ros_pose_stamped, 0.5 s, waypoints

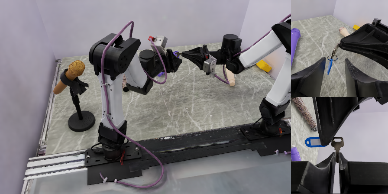R 321 -48 195, 19 98 -3, 6 2 100, 6. L 319 -9 176, 61 -78 12, -78 -57 27, 38. Camera -489 273 687, 75 -13 -65, -18 -98 -1
right_pose: {position: {x: 0.3212, y: -0.0478, z: 0.1951}, orientation: {x: 0.087, y: 0.712, z: 0.695, w: 0.050}}
right_gripper: {position: 0.0061}
left_pose: {position: {x: 0.3191, y: -0.0086, z: 0.1765}, orientation: {x: 0.630, y: -0.205, z: 0.621, w: 0.419}}
left_gripper: {position: 0.0375}

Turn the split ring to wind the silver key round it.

right_gripper: {position: 0.0000}
left_pose: {position: {x: 0.3219, y: -0.0057, z: 0.1760}, orientation: {x: 0.629, y: -0.207, z: 0.624, w: 0.415}}
left_gripper: {position: 0.0369}
